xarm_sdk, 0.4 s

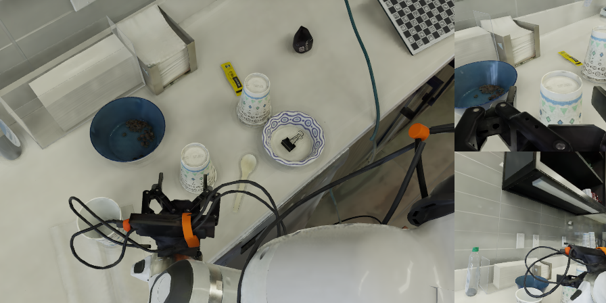R 464 99 141, 76 -61 -22, -64 -77 -8, 84. Camera 165 233 882, 34 -29 -89, -64 -77 0
arm.set_servo_cartesian([463.9, 98.9, 141.0, -160.0, -76.4, -59.3])
arm.set_gripper_position(799)

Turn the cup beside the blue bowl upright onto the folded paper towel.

arm.set_servo_cartesian([466.9, 82.1, 137.2, -176.3, -77.0, -47.4])
